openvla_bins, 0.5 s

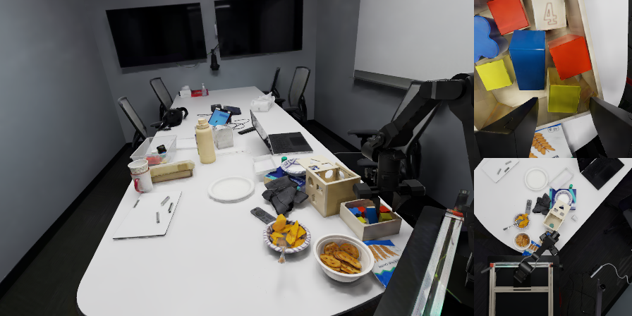R 476 164 786, 15 92 37, 98 -9 -19, 42. Camera 602, -10 -91 -41

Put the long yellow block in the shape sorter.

129 140 133 124 140 132 127
